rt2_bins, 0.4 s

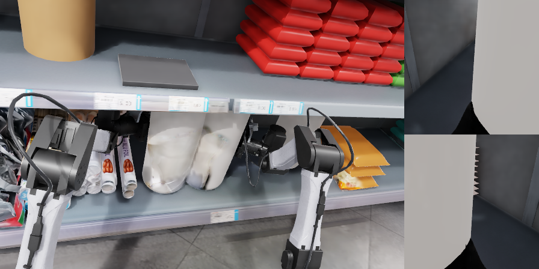R 487 -252 138, 55 83 -4, 83 -55 -5, 0. L 500 -14 190, 35 -93 -11, -93 -36 7, 0. Camera -248 198 761, 71 -36 -60, -28 -93 23

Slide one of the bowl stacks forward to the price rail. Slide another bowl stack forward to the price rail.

0 114 130 128 129 127 128 255 115 130 129 128 127 128 255
